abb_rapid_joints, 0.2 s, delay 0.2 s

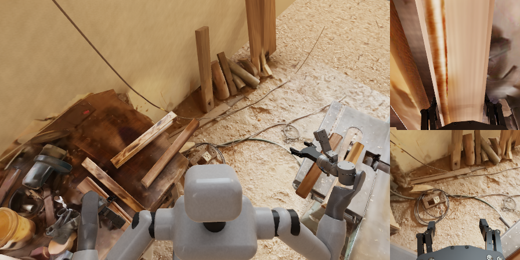R joints -25 41 56 -117 14 55 68, 369 -433 205, 76 30 -58, 38 -93 1, 72. L joints 78 37 -70 -133 36 -43 -70, 142 489 45, 18 14 -98, -78 63 -5, 67. Camera -140 43 1194, 53 1 -85, -1 -100 -2
T_ROB_R: MoveAbsJ [-25.1,41.3,56.3,-117.3,13.9,55.4,68.4], vmax, fine, tool0;
T_ROB_R: g_MoveTo 72.4;
T_ROB_L: MoveAbsJ [78.4,37.1,-70.0,-132.8,36.3,-43.4,-70.5], vmax, fine, tool0;
T_ROB_L: g_MoveTo 67.0;

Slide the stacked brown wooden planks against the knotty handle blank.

T_ROB_L: MoveAbsJ [75.9,48.6,-70.1,-121.9,33.2,-42.8,-70.9], vmax, fine, tool0;
T_ROB_L: g_MoveTo 25.9;
